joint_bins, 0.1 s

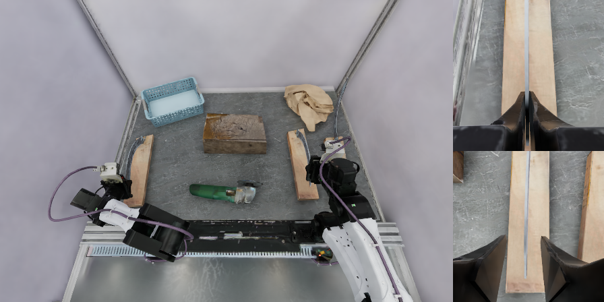R joints 7 26 25 -31 6 4, 217 -291 143, 86 1 -51, 1 -100 -1, 39. L joints 70 50 18 -20 55 46, 185 437 84, 89 4 -45, 5 -100 1, 3. Camera -113 13 855, 49 3 -87, 1 -100 -3

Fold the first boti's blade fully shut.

128 128 128 128 128 128 115 129 129 126 130 129 127 0
